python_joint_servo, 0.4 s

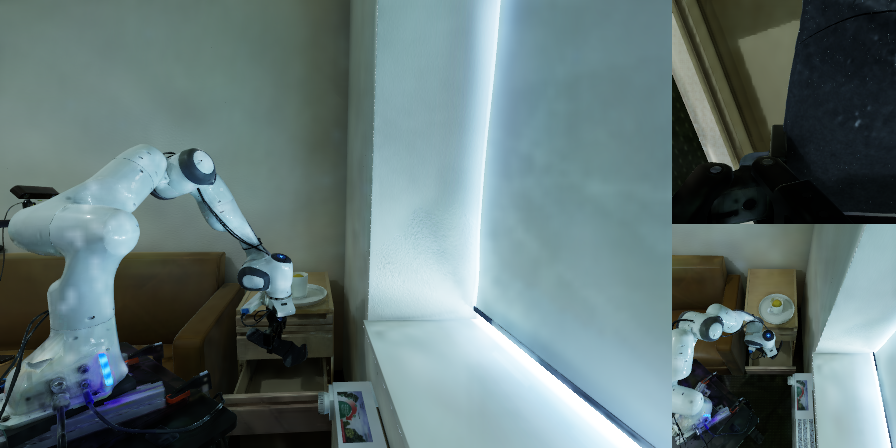R joints 28 55 -24 -112 72 151 12, 545 25 261, 4 19 -98, 92 36 11, 64. Camera -210 -839 844, 79 60 -13, 61 -79 -1
arm.servo_j([0.485, 0.956, -0.416, -1.961, 1.265, 2.627, 0.214])
arm.gripper.move(0.064)

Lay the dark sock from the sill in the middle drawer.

arm.servo_j([0.413, 1.236, -0.326, -1.688, 1.344, 2.681, 0.192])
arm.gripper.move(0.024)
